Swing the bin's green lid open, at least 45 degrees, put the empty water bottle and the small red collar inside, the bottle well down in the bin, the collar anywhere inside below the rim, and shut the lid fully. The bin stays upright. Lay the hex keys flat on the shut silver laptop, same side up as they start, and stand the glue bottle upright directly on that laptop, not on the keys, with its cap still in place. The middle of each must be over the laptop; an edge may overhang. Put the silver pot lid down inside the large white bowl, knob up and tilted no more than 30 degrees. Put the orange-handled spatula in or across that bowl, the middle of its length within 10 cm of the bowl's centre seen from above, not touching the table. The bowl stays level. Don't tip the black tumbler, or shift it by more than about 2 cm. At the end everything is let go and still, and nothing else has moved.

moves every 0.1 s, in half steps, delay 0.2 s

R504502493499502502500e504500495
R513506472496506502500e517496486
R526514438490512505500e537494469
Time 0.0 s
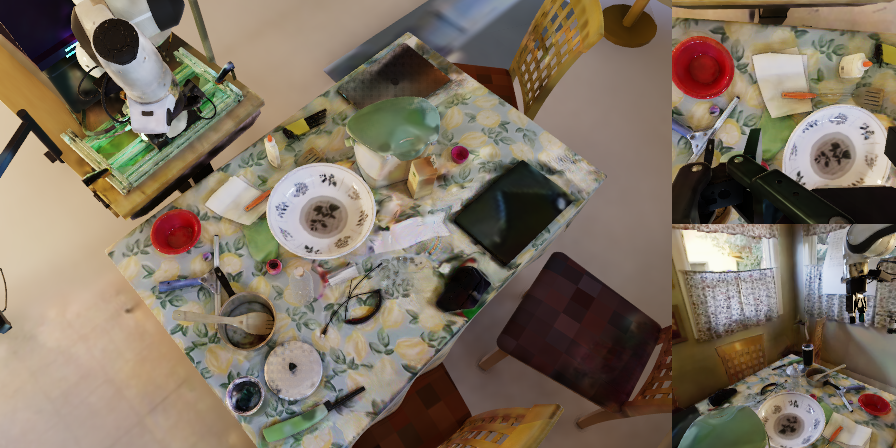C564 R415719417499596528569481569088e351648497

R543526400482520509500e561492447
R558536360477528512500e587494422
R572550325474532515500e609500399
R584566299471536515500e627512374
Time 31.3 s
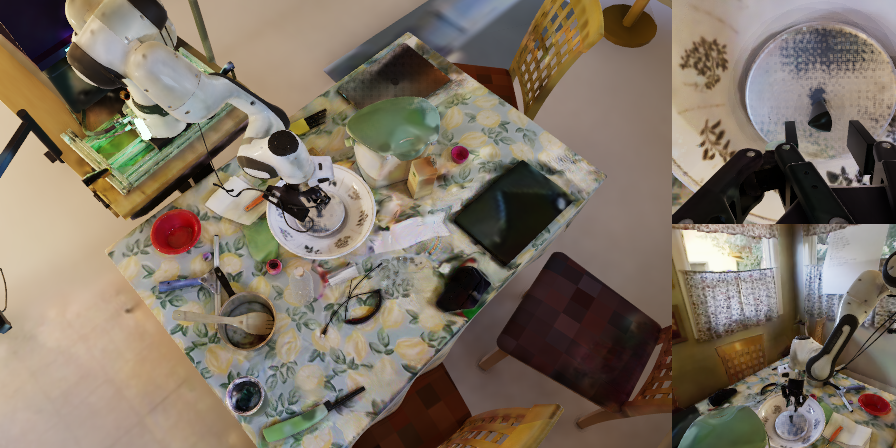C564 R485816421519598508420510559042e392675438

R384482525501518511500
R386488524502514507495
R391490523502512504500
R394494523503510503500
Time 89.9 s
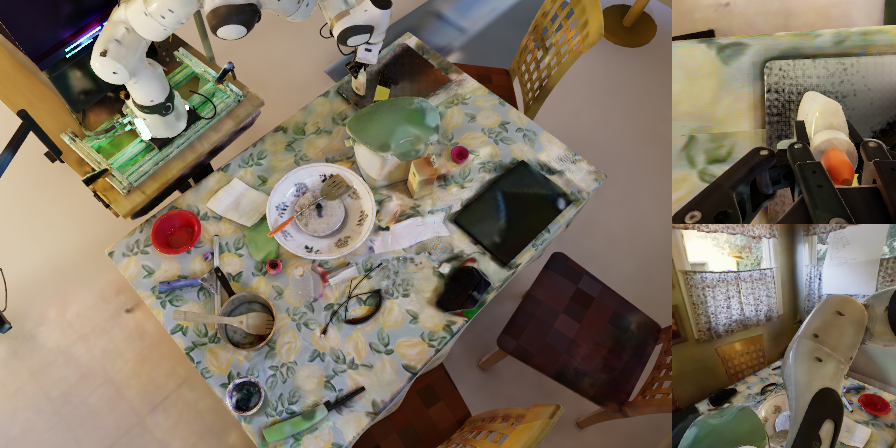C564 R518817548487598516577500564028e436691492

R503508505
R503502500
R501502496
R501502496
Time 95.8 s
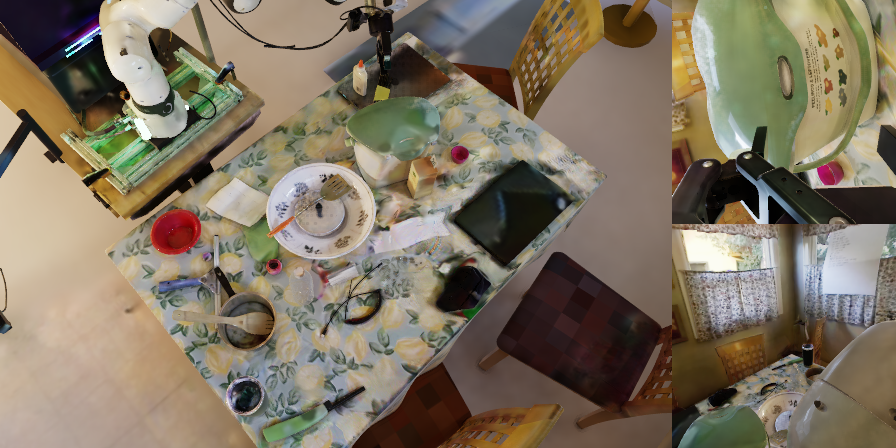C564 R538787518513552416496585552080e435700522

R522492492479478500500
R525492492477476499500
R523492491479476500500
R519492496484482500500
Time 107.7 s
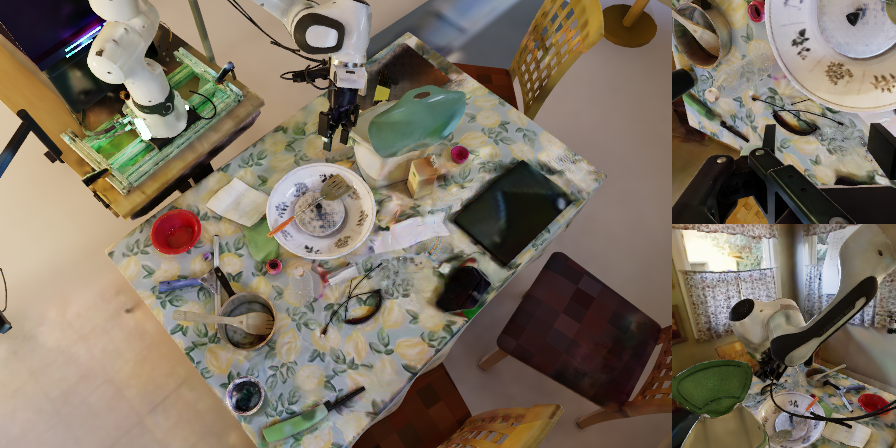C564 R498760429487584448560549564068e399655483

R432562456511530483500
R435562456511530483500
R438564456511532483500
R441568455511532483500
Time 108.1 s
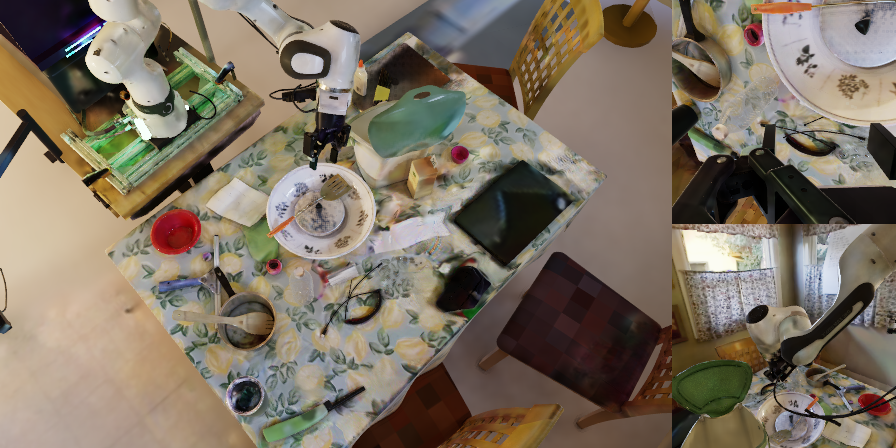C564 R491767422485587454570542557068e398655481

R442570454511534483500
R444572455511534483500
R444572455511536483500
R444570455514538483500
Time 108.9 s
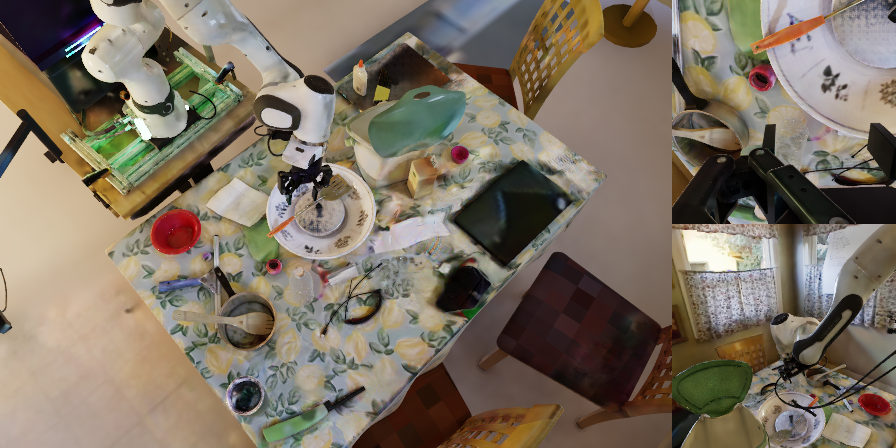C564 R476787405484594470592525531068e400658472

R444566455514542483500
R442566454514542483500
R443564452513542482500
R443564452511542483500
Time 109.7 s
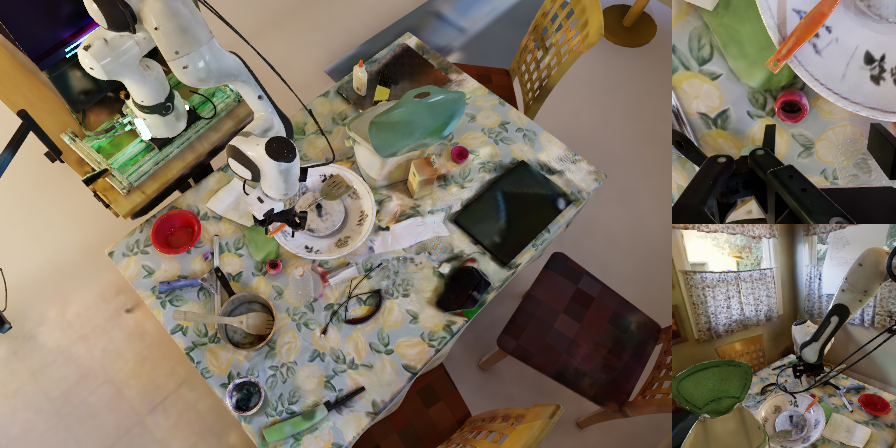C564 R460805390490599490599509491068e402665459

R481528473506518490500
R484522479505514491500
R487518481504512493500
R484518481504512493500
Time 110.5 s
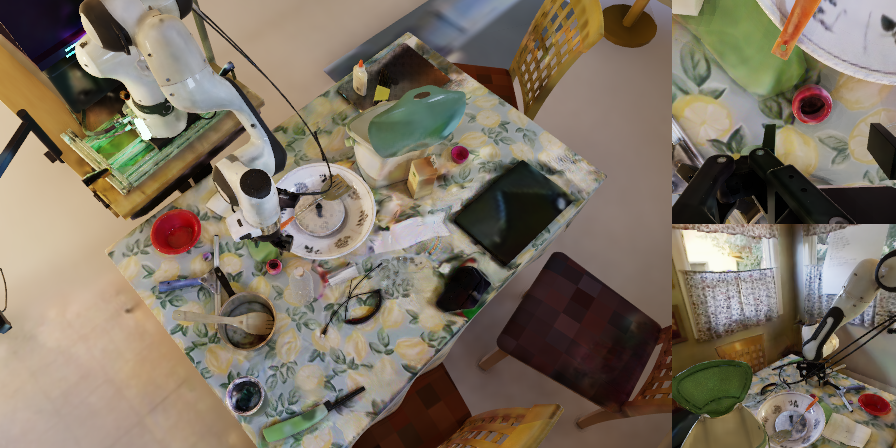C564 R454814383497600500595503469068e401669451

R484514484501508493500
R488510487500506494500
R489508491
R492504494
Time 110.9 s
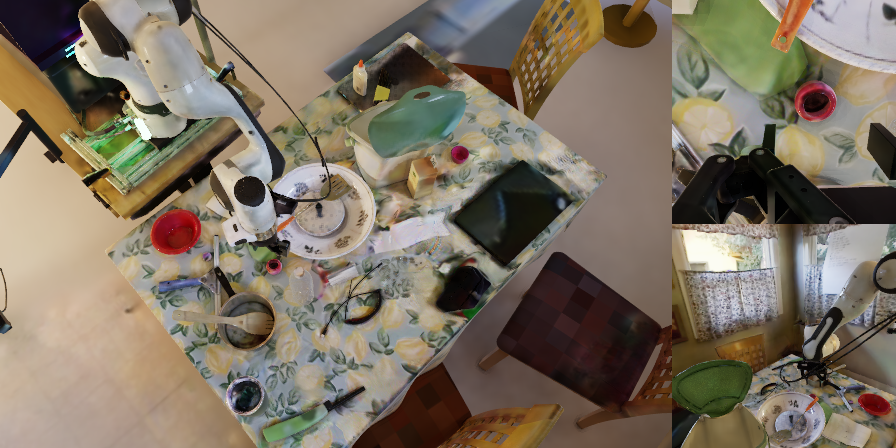C564 R453815381499600501594502465068e401671449

R492502494
R492502494
R492502494
R491502495
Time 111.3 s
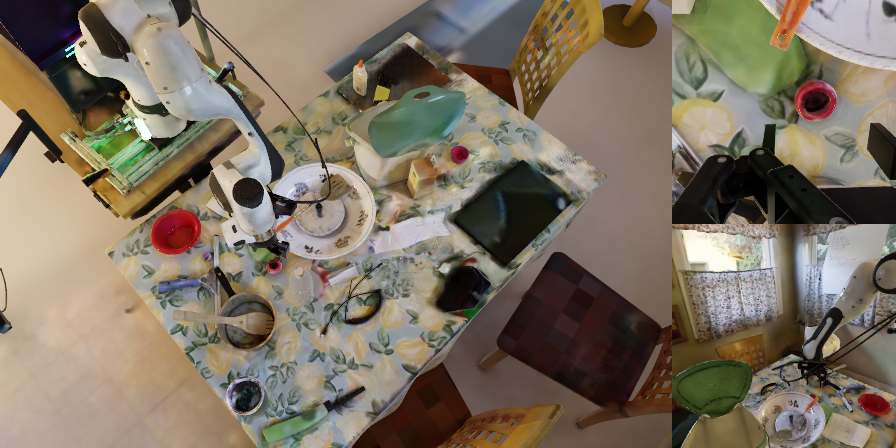C564 R452816381499600502593501464068e401671448

R491502498
R493502502
R495500503
R496500505
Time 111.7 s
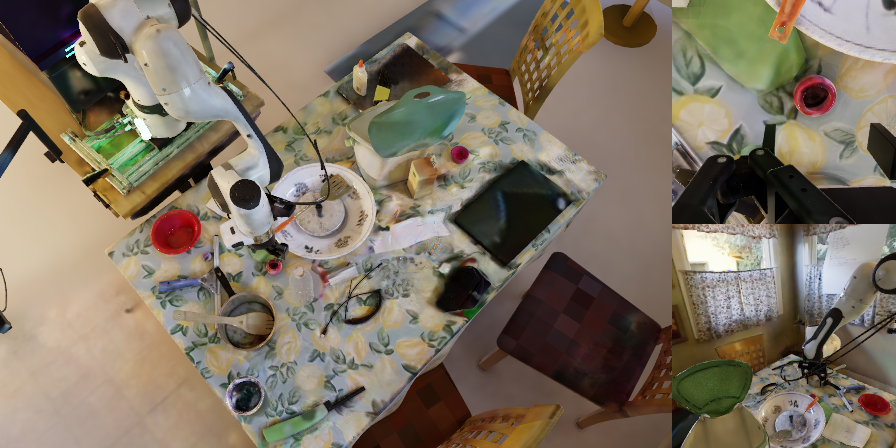C564 R452816380500600501593500464068e400671448

R496498505
R497498503
R497496503
R499496502
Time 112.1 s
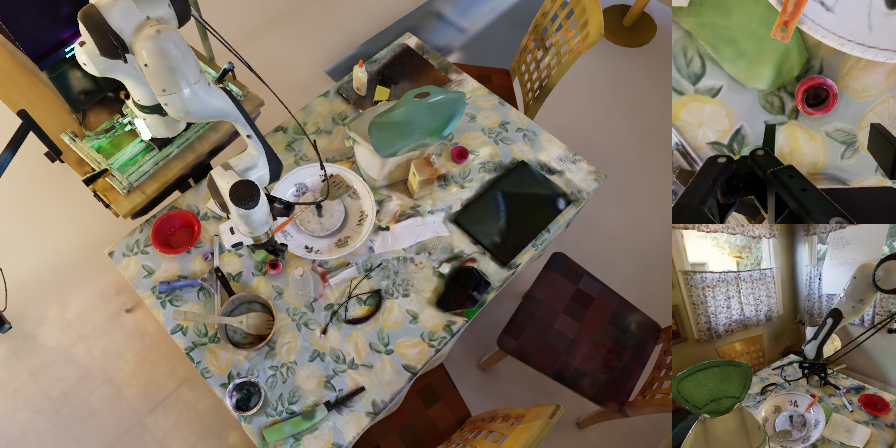C564 R451817380500600501593500464068e400671448

R499496502
R499496502
R499496502
R499496502
R499496502
R499496502
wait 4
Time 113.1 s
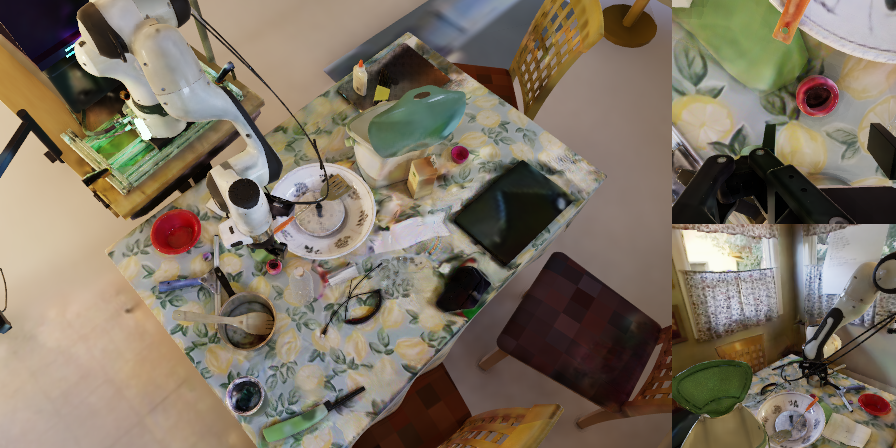C564 R451816380501600501593500464068e400671448

hold
R506526500500498500493
R514552499500498500493
R514578499500498500495
R514600496
R514602493
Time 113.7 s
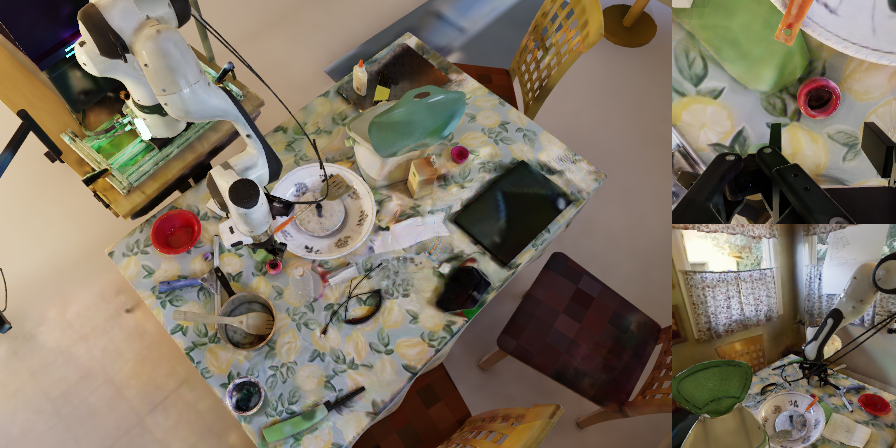C564 R451818381500600501594500465061e401672447

R516598490
R520582486
R523572485
R523550485
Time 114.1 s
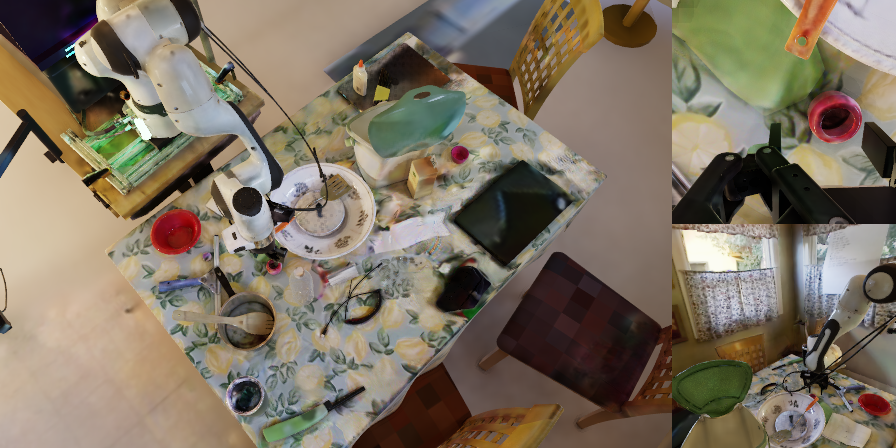C564 R450829382500600501594501465061e404677444

R523534485
R520522486
R517520489
R516520490
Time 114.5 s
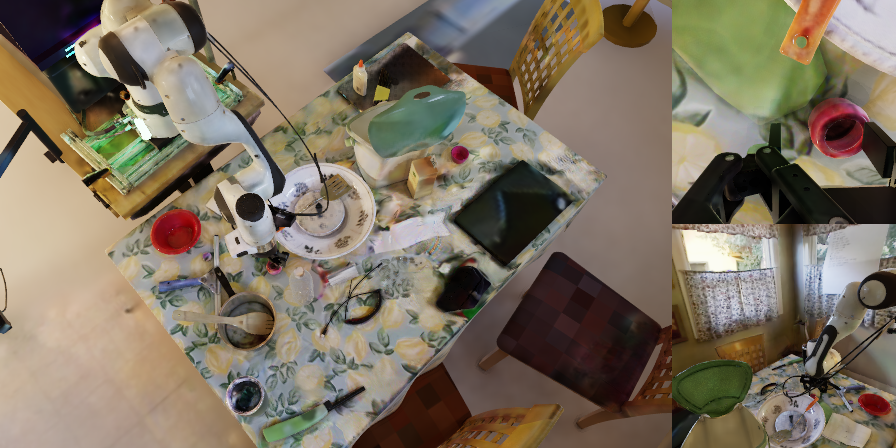C564 R451835382500600500594500465062e407682441

R516520490
R514520493
R508520496
R500518500
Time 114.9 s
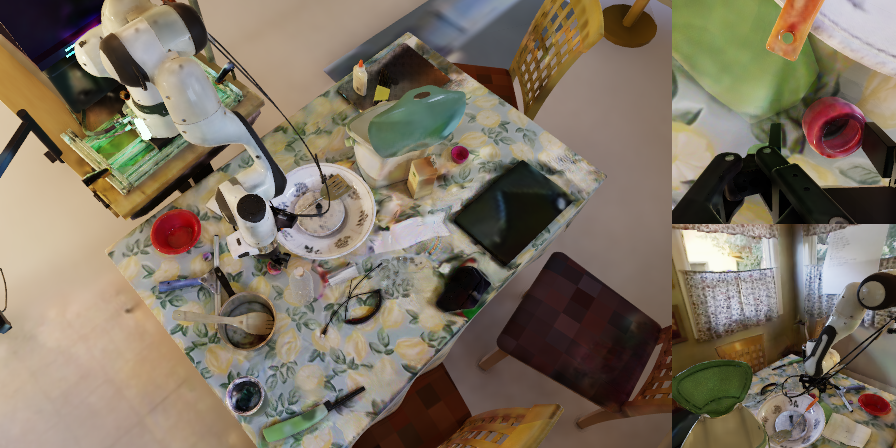C564 R452836380501600500594499465062e407683441

R493518502503500503493
R490516505503500503493
R488516505503502503494
R482518509
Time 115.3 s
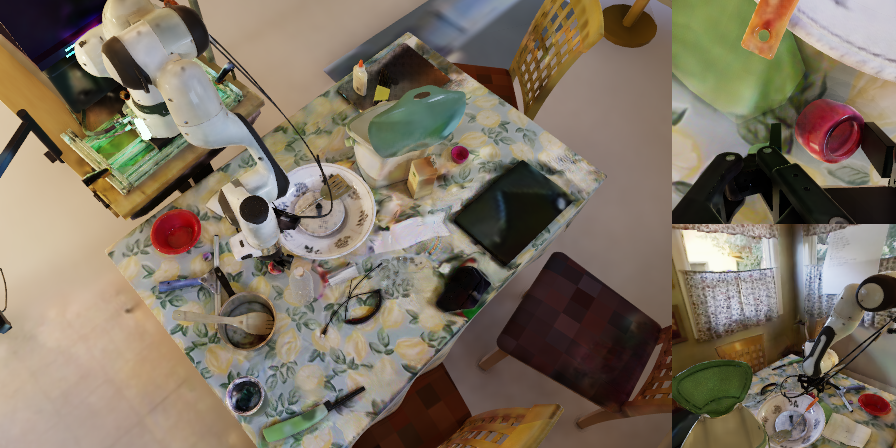C564 R455836379502600499594498465058e408684440

R482518509
R482518509
R482518509
R482518509
R482518509
R482518509
R482518509
R482518509
R482518509
R482518509
R482518509
R482518509
R482518509
R482518509
R482518509
R482518509505500504460
R482518509505500504460
R481518510505500504460
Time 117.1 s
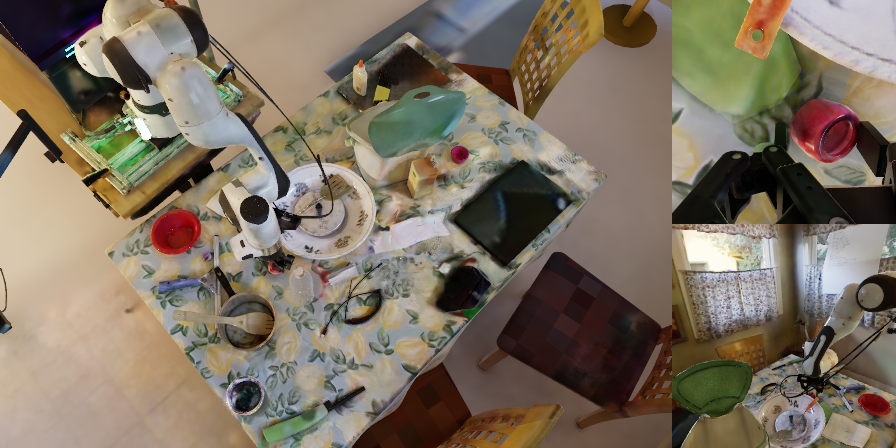C564 R455836379502600499594498465054e408684440

R475522511505502504460
R477524515505500504460
R477528518506500505462
R485524518505500504479
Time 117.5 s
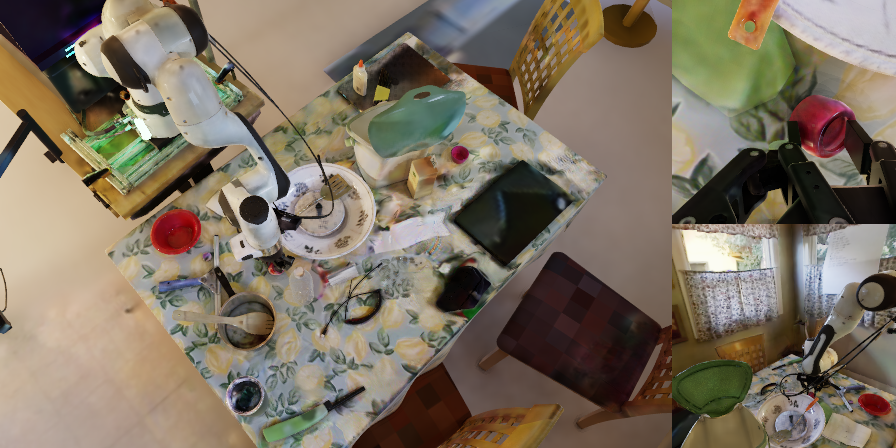C564 R455835378502600499594498465029e407684440

R492510509503500503486
R492510509503500503487
R492508509503500503487
R492508509
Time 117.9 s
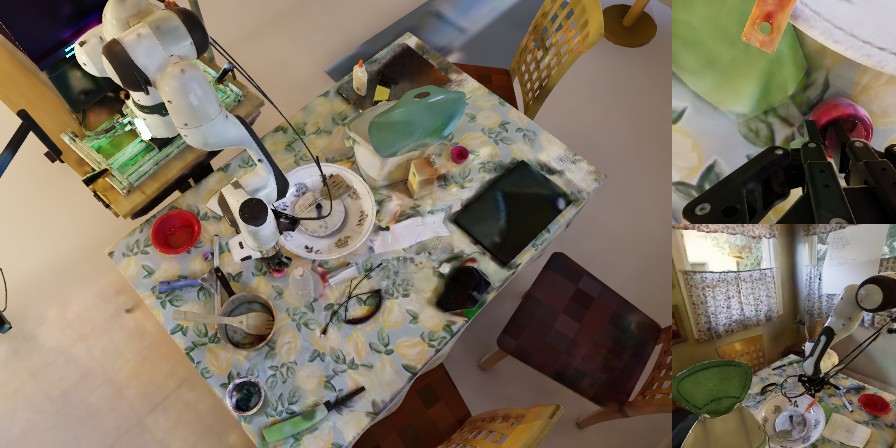C564 R454837379501600500594499465013e407685440

R492508509
R492508509
R492508509
R492486509
R492464509
R491426514
R491388514
R489352519
R484330528
R479364532
R475372536
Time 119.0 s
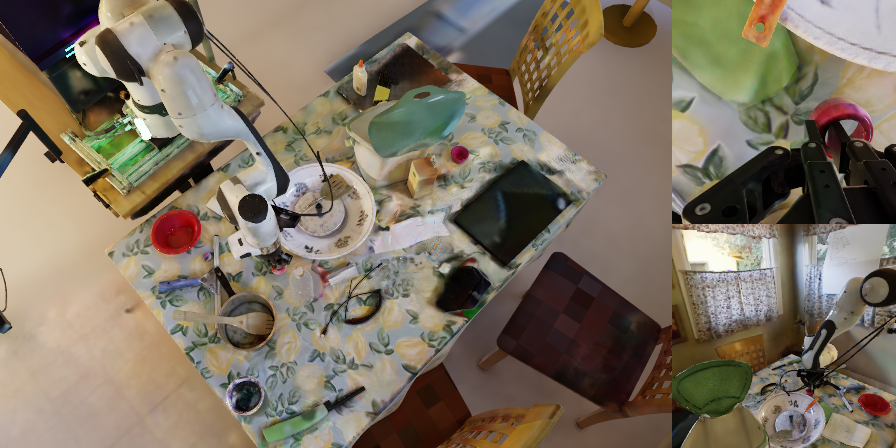C564 R455827379501600501594499465013e405679443

R471378538
R473406532
R474430525
R475456521
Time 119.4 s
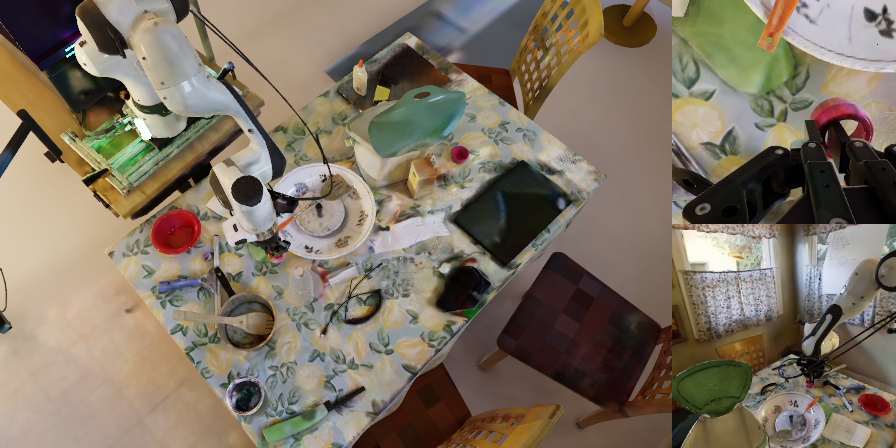C564 R455811381502600502594499466013e399669450

R476472516498502506490
R483480511
R492482506
R499486502
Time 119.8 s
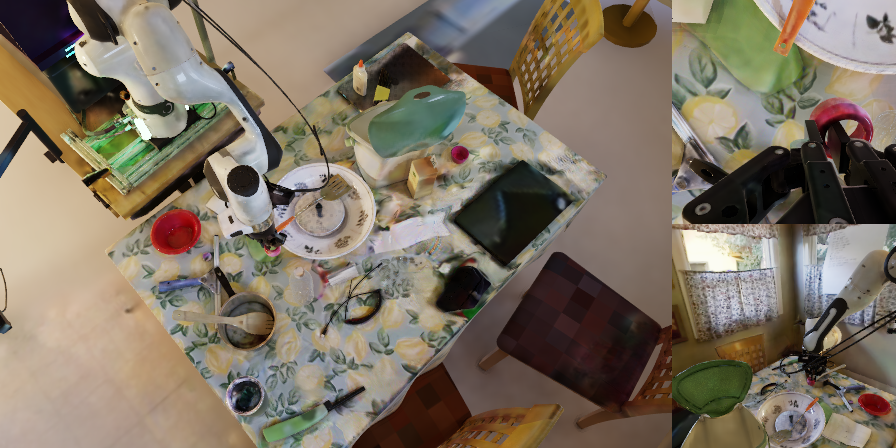C564 R452806383501600502594500466013e397665453

R501492498
R503498497
R501502496
R503504497
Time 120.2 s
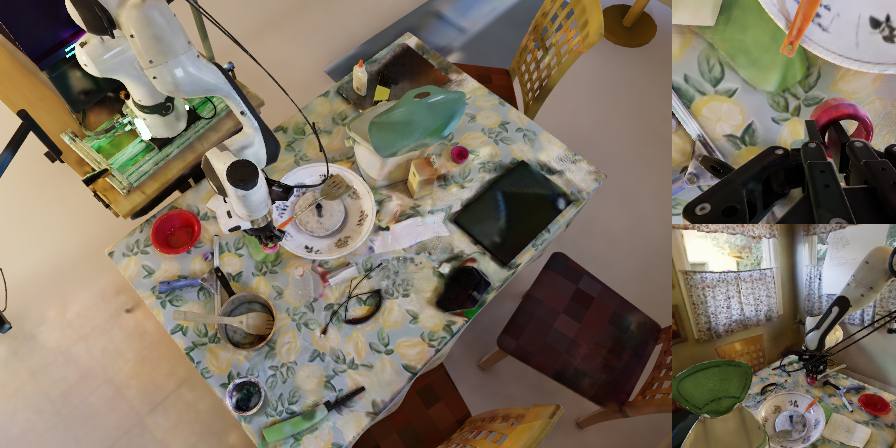C564 R452803384500600501594501465013e396663455

R503504497
R503504497
R503504497
R503504497
R503504497
R503504497
R503504497
R503504497
R503504497
R503502497
R504500495
R504500495
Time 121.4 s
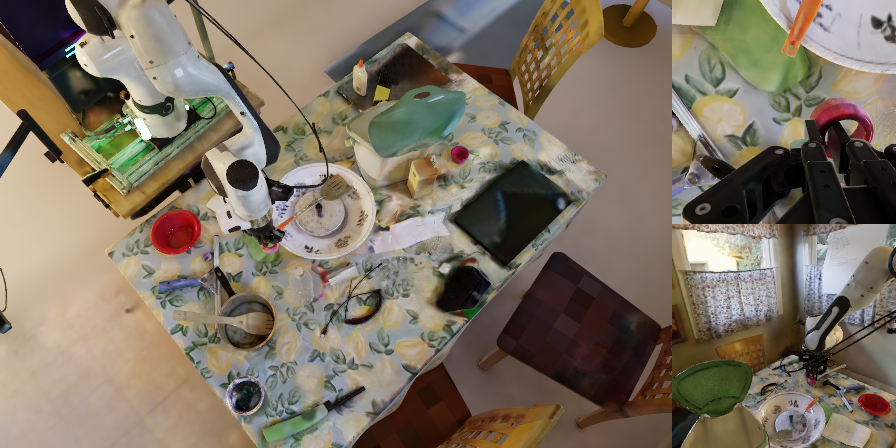C564 R451804384500600501594501465013e396663455

R504500495
hold
hold
hold
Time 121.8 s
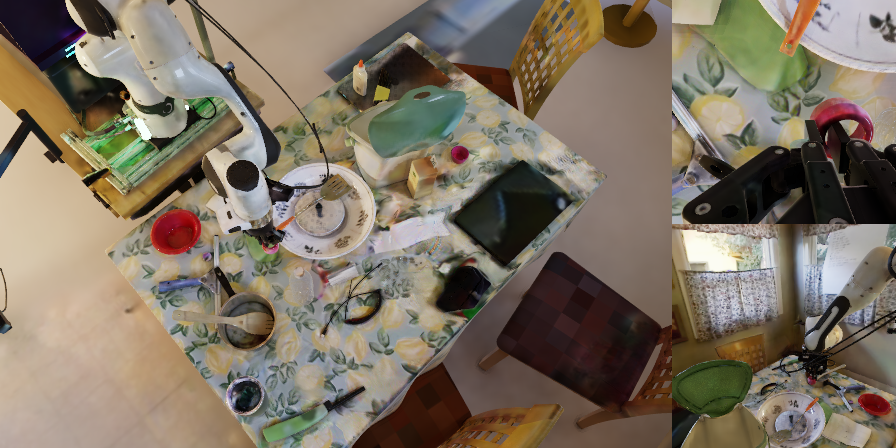C564 R452804384500600501594501465013e396664455

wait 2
R515490523500496500490
R528482544501490498490
R541472566501488498490
R547462581503486500490
R543456589502486501490
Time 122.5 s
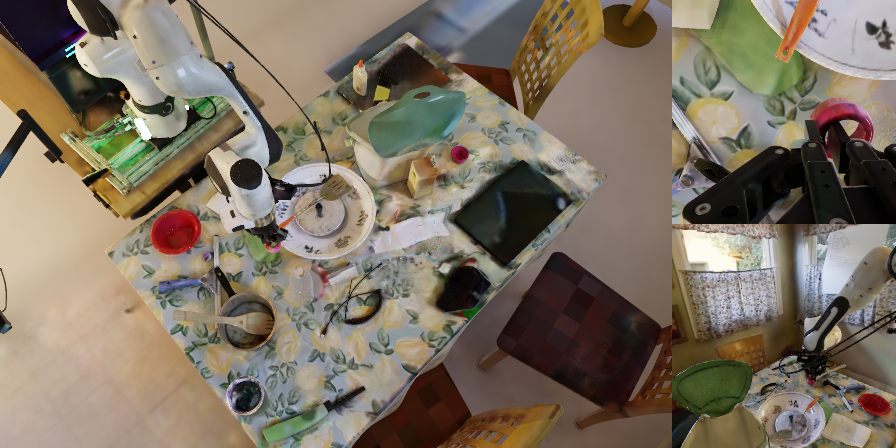C564 R455804386500600501594501467013e396664456

R535454592502486501490
R531454594502486501490
R526454593502488501490
R525454592502488501490
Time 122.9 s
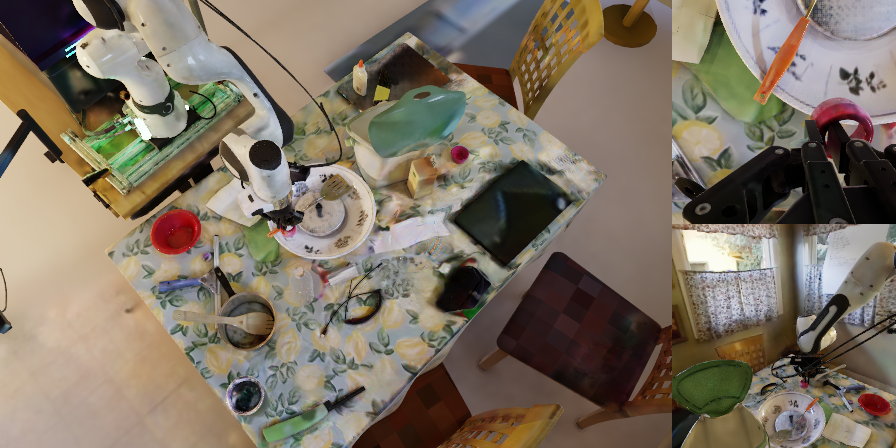C564 R464800396500600502597500475013e397662460

R525456592502488501490
R525456592502488501490
R526456590502488501490
R526458590502490501490
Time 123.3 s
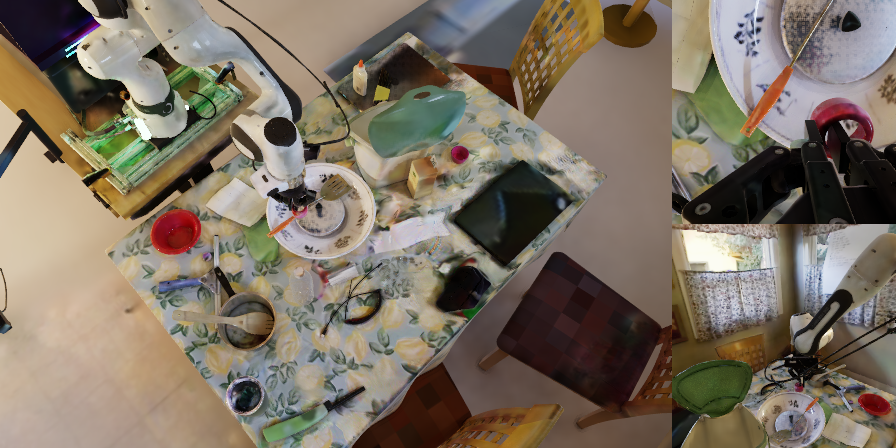C564 R472795408500600503599500483013e397659465

R526458587502490501490
R526458587502490501490
R526458587500490500490
R527458586500490500490
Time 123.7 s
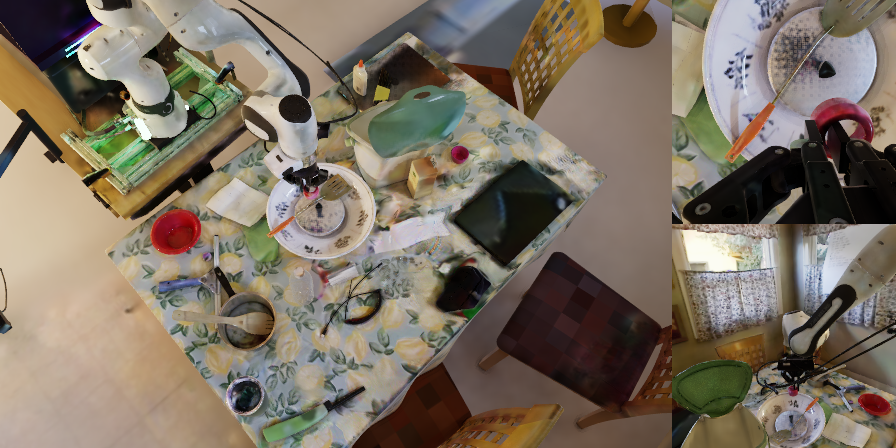C564 R479790419500600503599500489013e396657469

R528458584500490500490
R528458581500492500490
R532458580498492499490
R536460578497492500490
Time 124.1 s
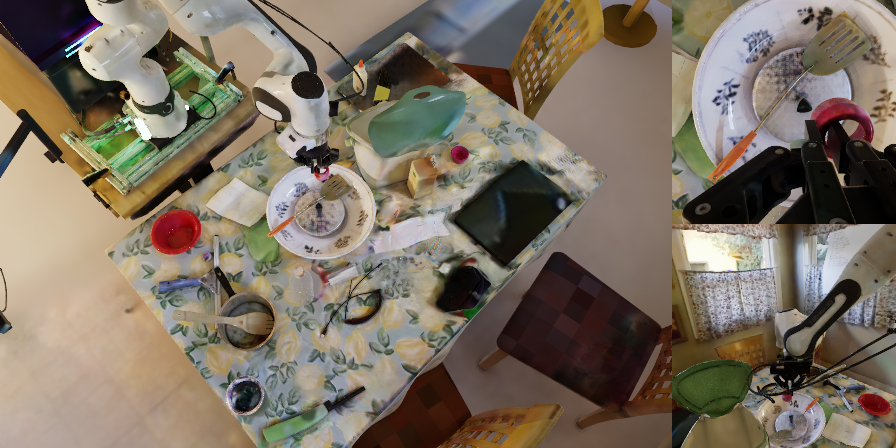C564 R487785432501600504600499496013e395656474

R539462578499492502490
R543466576499490502490
R545470574499490502490
R547474571499490502490
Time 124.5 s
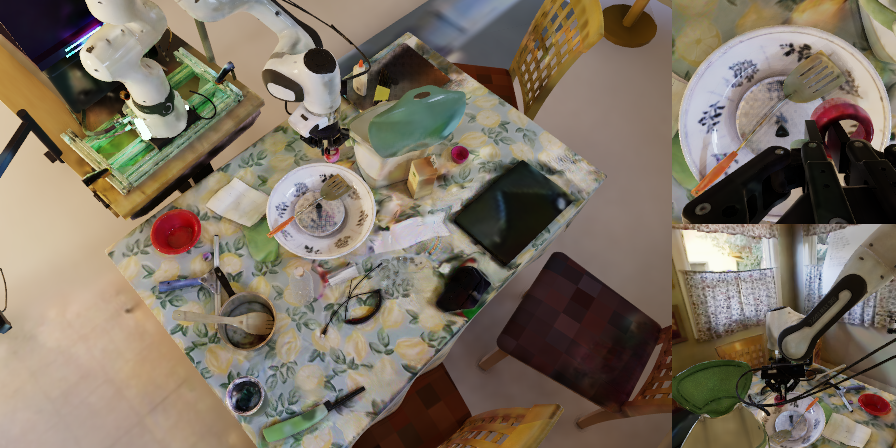C564 R493781443502600503600498500013e395655477

R551478572499490502490
R554484572500490503490
R558490570500490503490
R561494570500490503490
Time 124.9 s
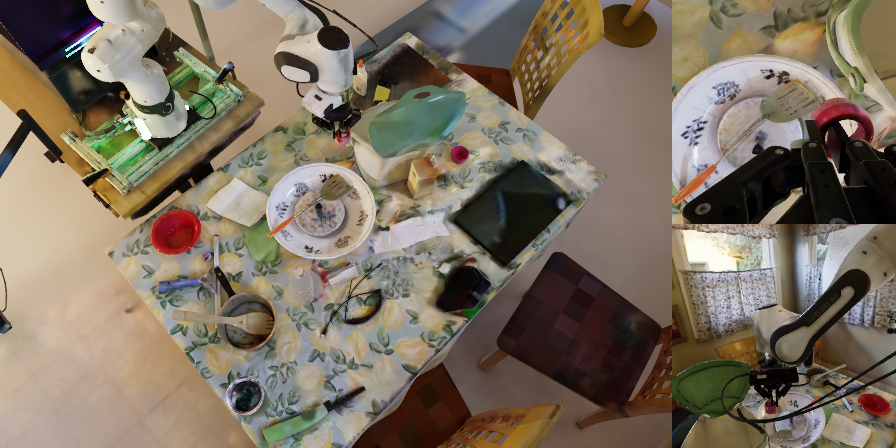C564 R500776454502600502600498507013e397655479

R564496570499490504490
R564496570499488504490
R567496570499488504490
R565498565500490503490
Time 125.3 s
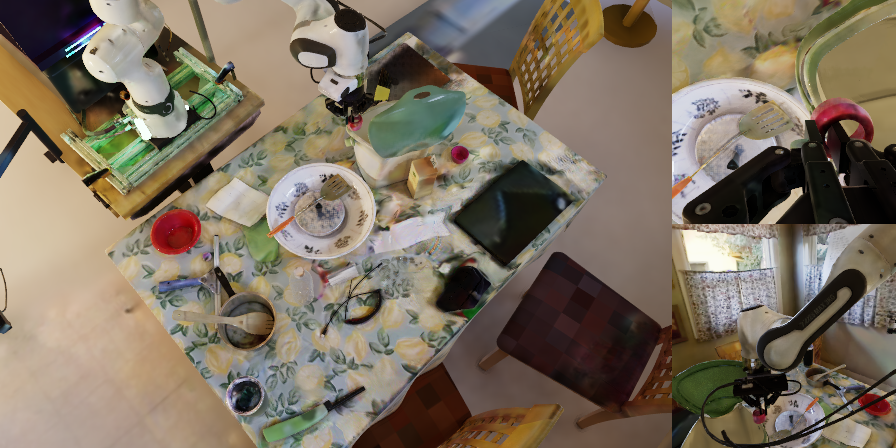C564 R510774466502600502599498514013e402657480

R559500558500490503490
R549502547500492503490
R534502531
R528500526
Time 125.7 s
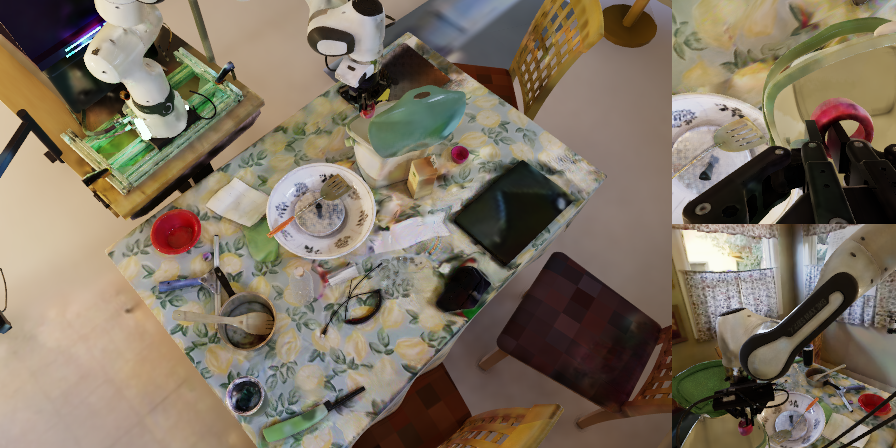C564 R519774476502600501598498520013e408661481

R523500522499498504490
R522498524
R521498525500496503490
R519498524
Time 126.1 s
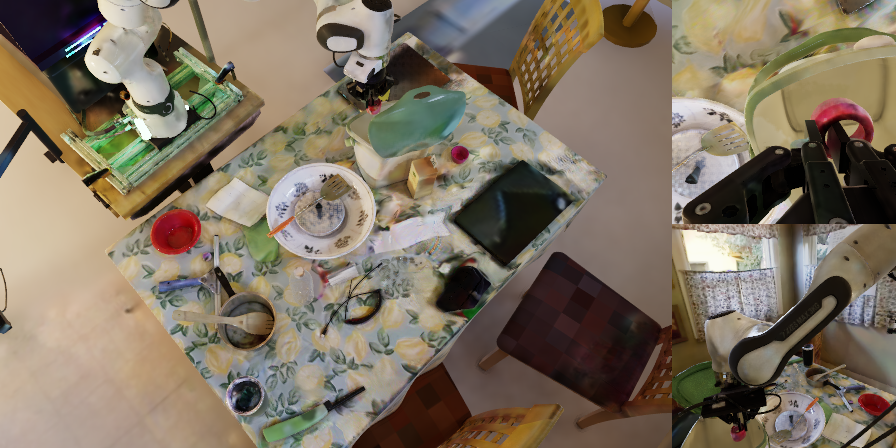C564 R523774479501600501598499522013e411663481

R516500521
R514500520500498503490
R514500520
R510498516
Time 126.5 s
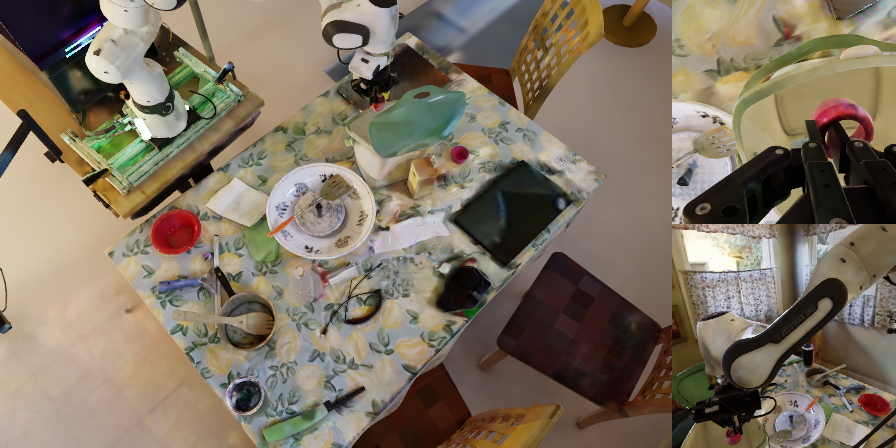C564 R526774482501600501597499524013e413665482

R507498514
R502498510
R501498508
R499498507
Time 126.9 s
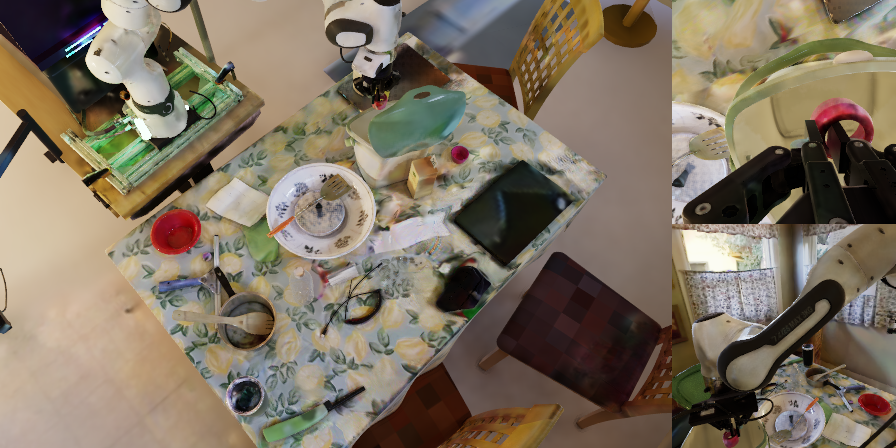C564 R528774483501600501597499524013e415665482

R499498507
R499498507
R500500506
hold
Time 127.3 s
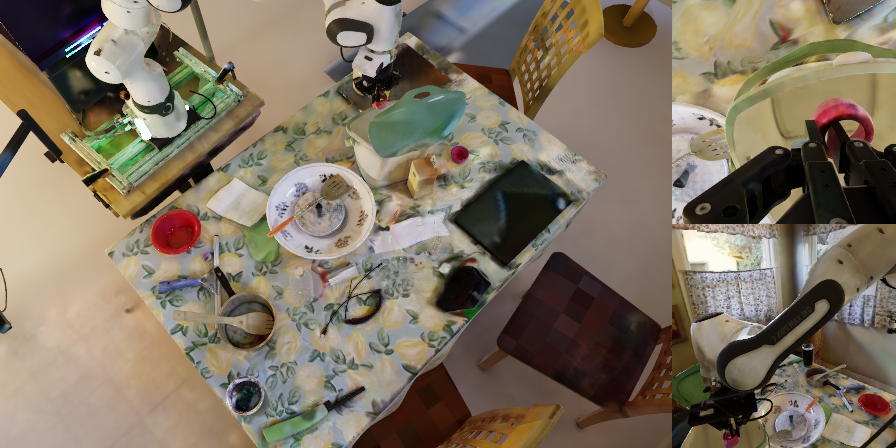C564 R527774483500600501597500524013e415666482

hold
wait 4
R516514487502498501490
R532528477506498502490
R544550469509496502490
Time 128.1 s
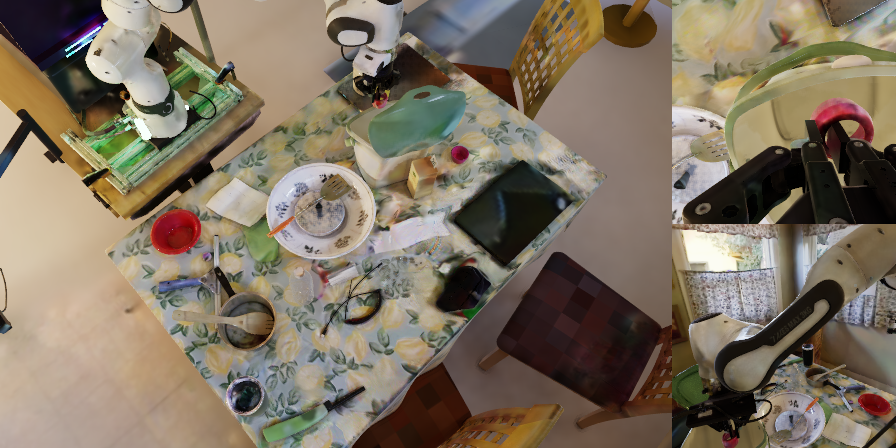C564 R528774484500600501597500524013e416666482

R551566462510496503490
R544580467513496503490
R538584474515496504490
R527586486516496503490
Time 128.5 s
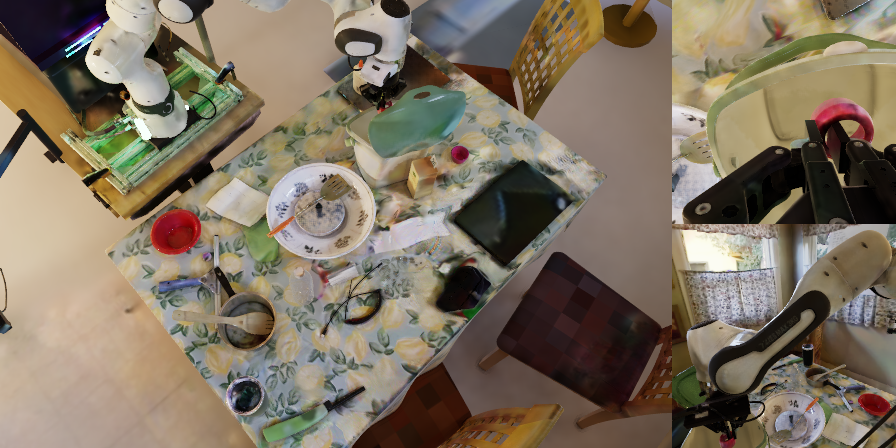C564 R532780481498600503597501524012e421672479

R521586494516496503490
R516584503517496501490
R516584506517496499490
R516584509515496497490
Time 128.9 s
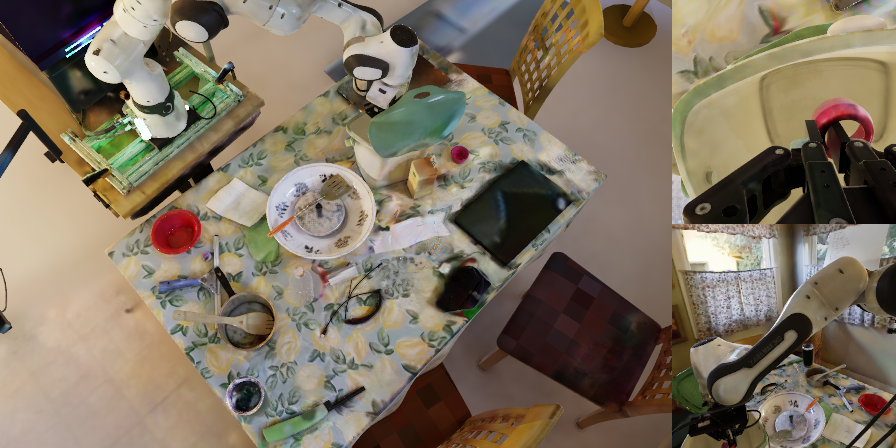C564 R534794477494600508597504524012e428681476

R516584509514498496490
R515584510512498495490
R514584512512498495490
R514578509511498493490
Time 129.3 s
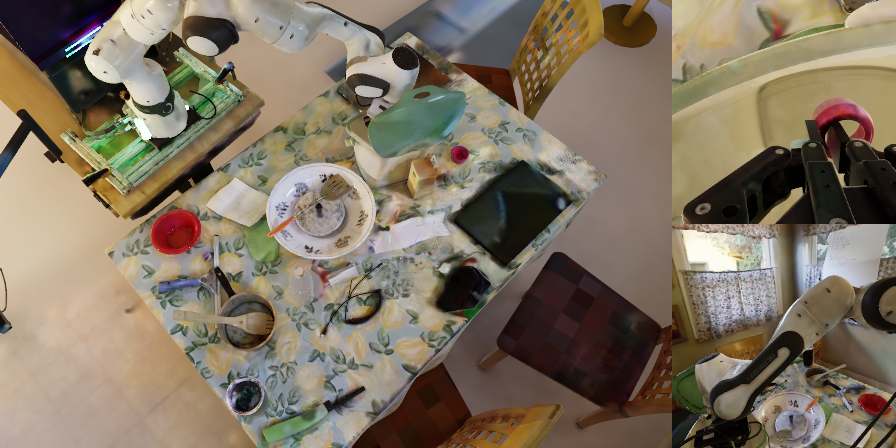C564 R534806478492599511597505525012e432687474

R515570507511498493490
R515558504508498494490
R516536503508498494490
R516528500506498492490
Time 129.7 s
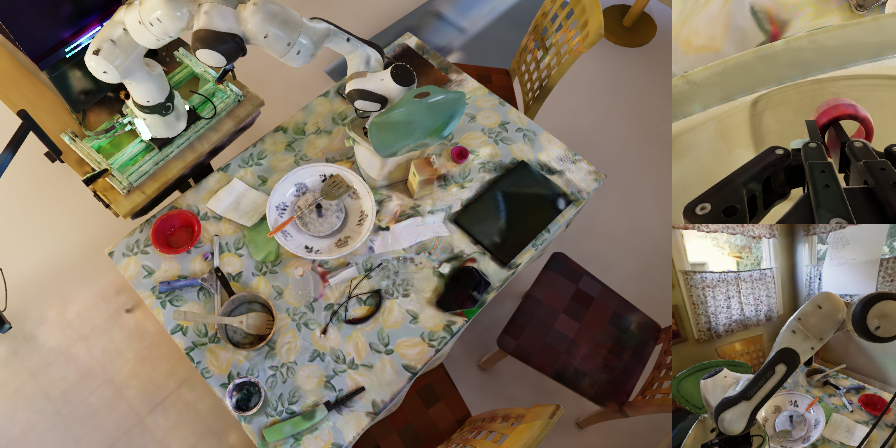C564 R534818479491599514597505525012e435694473

R517522499506498492490
R514522499505498494490
R513522498505498494490
R513522498505498494490
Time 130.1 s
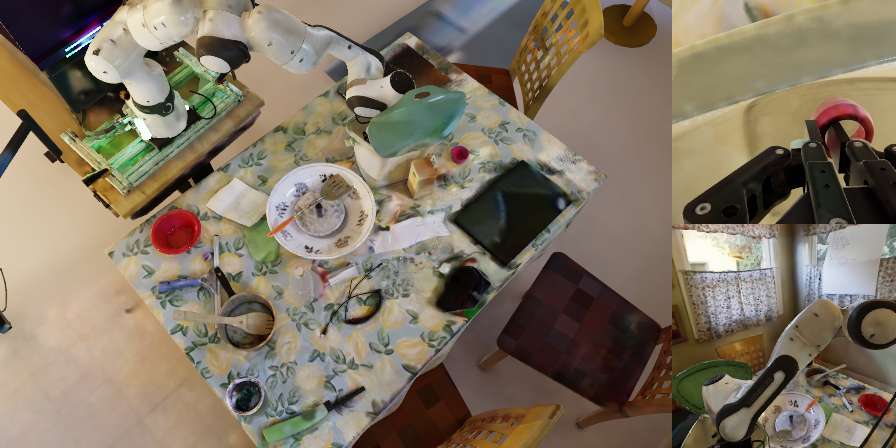C564 R534824480491598515597505525012e437699472

R513520498504498493490
R513520498504498493490
R513518498504498493490
R513512498504498493514
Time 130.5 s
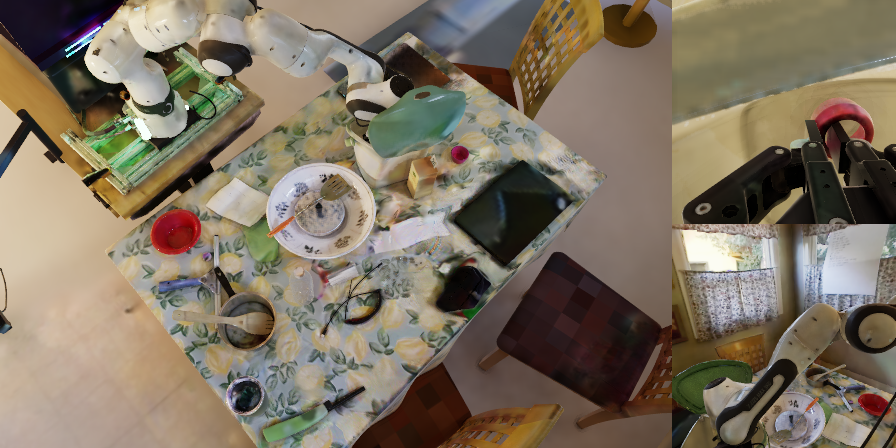C564 R534828480491598516597505525012e438701472

R511506496502498494500
R511502496502498494500
R511500496502498494496
R511500496502498494489
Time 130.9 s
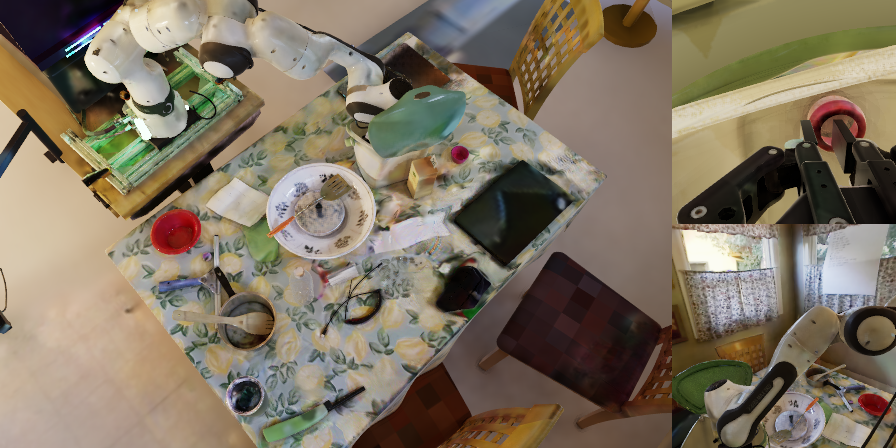C564 R534829480491598516597505524019e438702472

R508500496502498494491
R507502498502498494500
R506502500
R502502501
